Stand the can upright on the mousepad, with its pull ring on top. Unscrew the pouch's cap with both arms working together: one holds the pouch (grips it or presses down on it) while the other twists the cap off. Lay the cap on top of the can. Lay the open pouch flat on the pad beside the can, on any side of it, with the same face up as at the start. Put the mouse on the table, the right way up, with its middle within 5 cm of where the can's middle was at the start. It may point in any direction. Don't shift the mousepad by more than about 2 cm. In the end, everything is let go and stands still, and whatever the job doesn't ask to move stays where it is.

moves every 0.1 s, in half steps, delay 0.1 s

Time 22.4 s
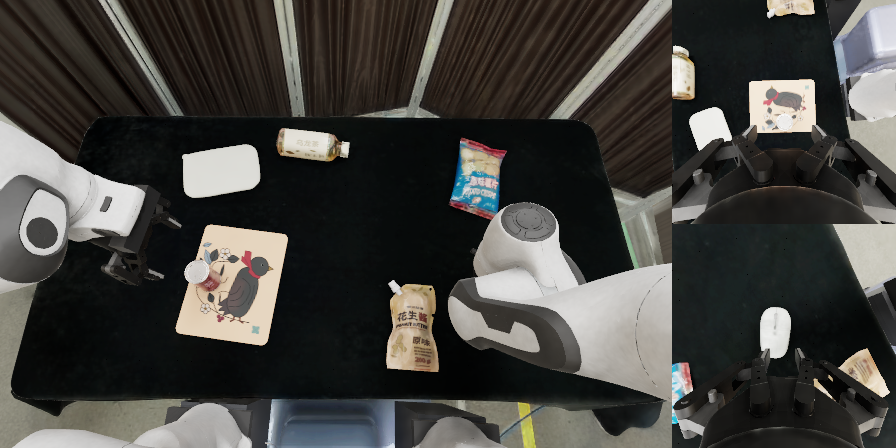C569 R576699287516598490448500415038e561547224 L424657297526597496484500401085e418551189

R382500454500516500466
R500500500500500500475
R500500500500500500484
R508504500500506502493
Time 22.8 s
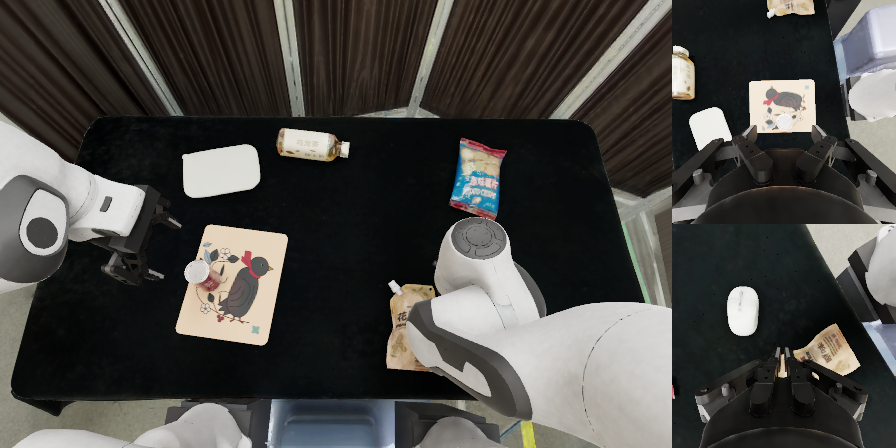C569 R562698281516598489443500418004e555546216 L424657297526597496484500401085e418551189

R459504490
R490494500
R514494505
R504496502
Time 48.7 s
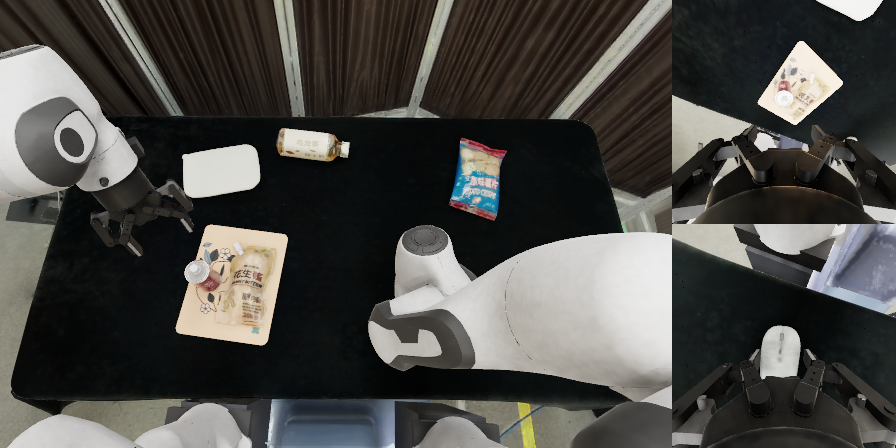C569 R540712267512594468406500467066e554550236 L422658301518592465588501548085e422546216

R423502480
R421502480
R421502480
R423502480
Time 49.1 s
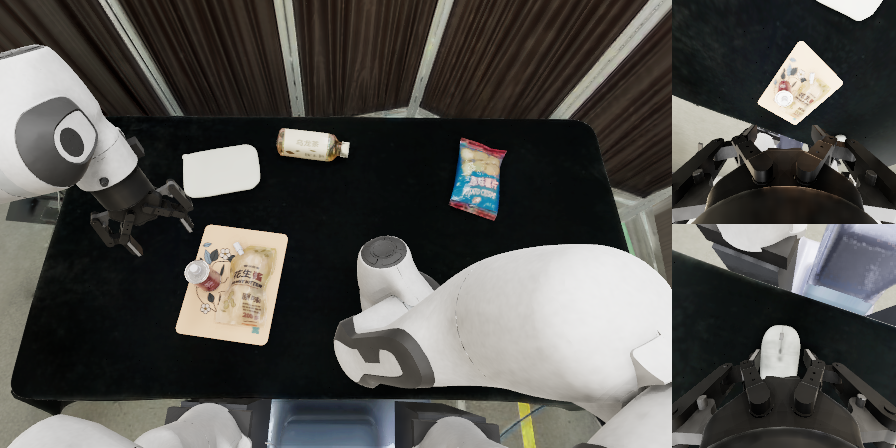C569 R524712262512594468406500467066e549551236 L422658301518592465588501548085e422546216

R425502480
R439502485
R453500488
R480500495
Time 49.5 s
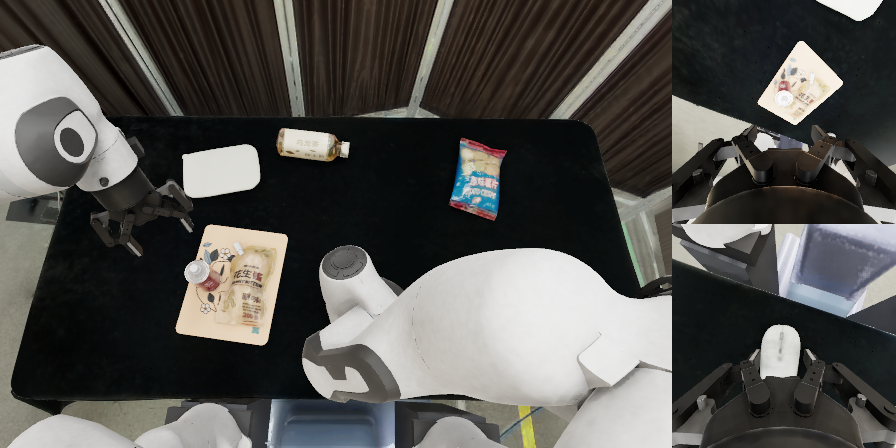C569 R510712259512594468406500467066e545552238 L422658301518592465588501548085e422546216

R494500496
hold
hold
hold
R500500500498500500519
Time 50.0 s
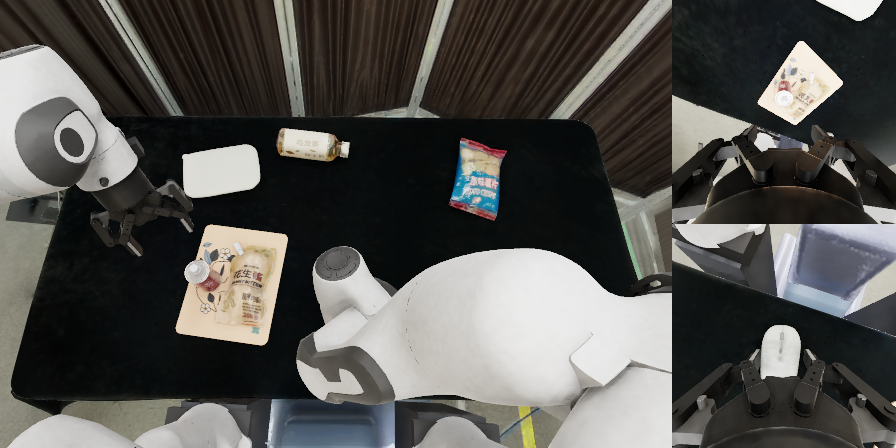C569 R509712258512594468406500467066e544552238 L422658301518592465588501548085e422546216

R500500500498500500519
R496478508498500500516
R493456514500500500507
R491422526
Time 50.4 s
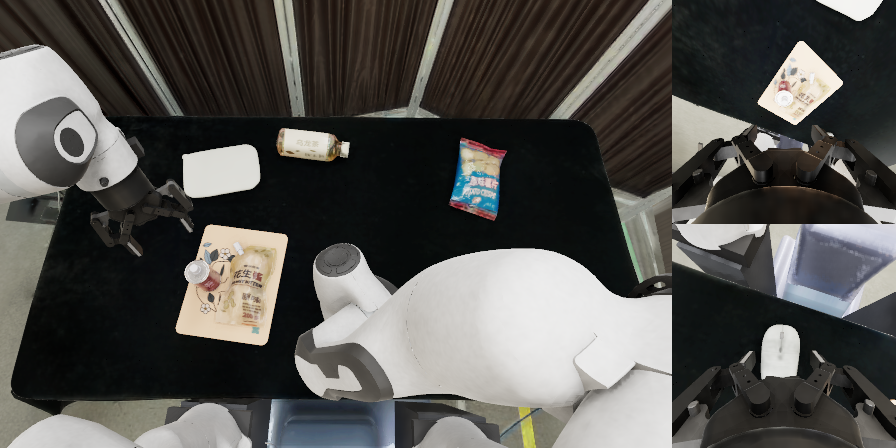C569 R508710259511594467406500467085e544551235 L422658301518592465588501548085e422546216

R489406529
R489398531
R490400533
R493426524
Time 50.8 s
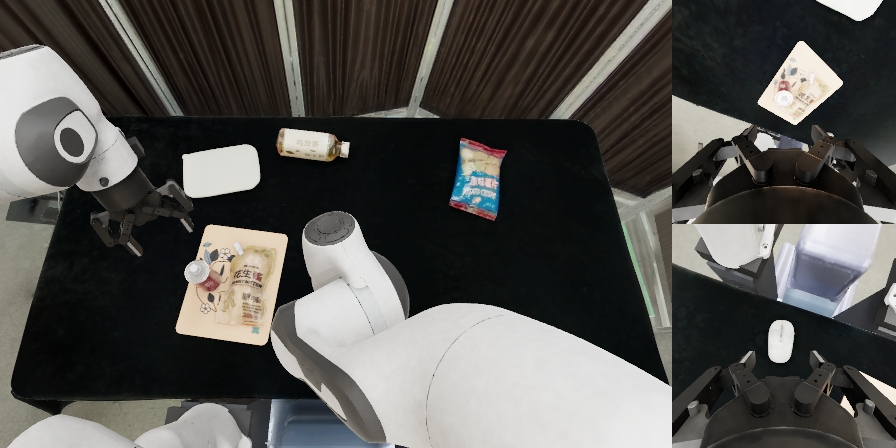C569 R506691266512594468406500467085e546547217 L422658301518592465588501548085e422546216

R495450516
R500482504
R502494502
hold
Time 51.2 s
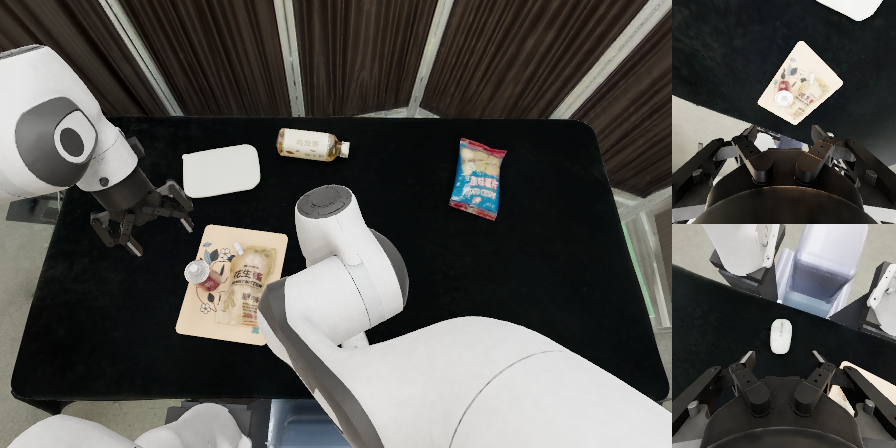C569 R505682269512594467406500467085e546546211 L422658301518592465588501548085e422546216

hold
hold
hold
hold
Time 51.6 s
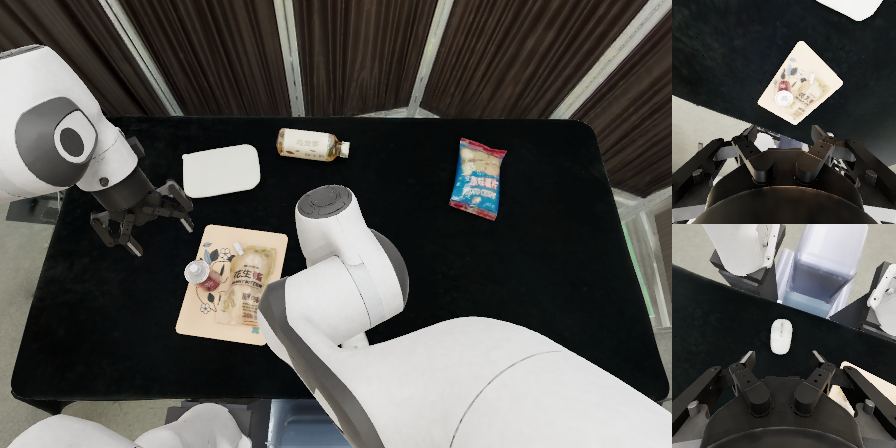C569 R505682269512594467406500467085e546546211 L422658301518592465588501548085e422546216

hold
hold
hold
hold
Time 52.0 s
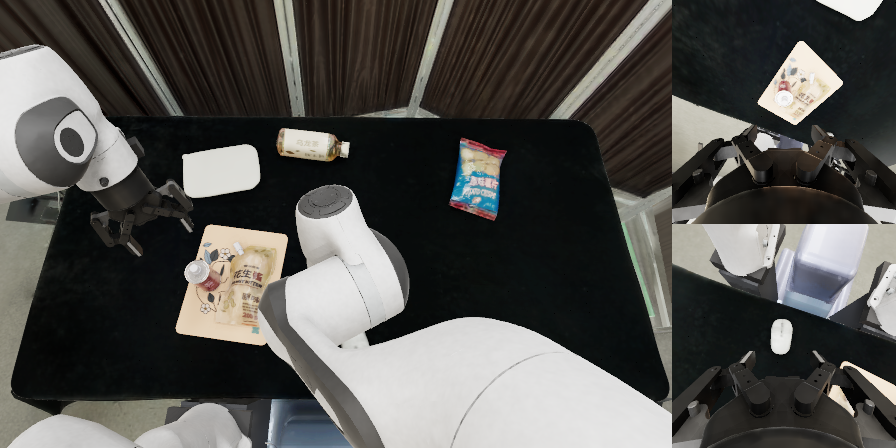C569 R505682269512594468406500467085e546546211 L422658301518592465588501548085e422546216

hold
hold
hold
hold
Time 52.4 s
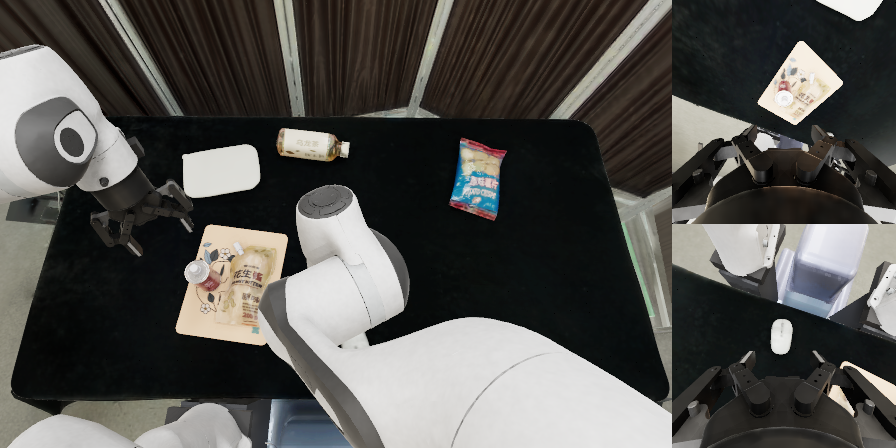C569 R505682269512594468406500467085e546546211 L422658301518592465588501548085e422546216

done
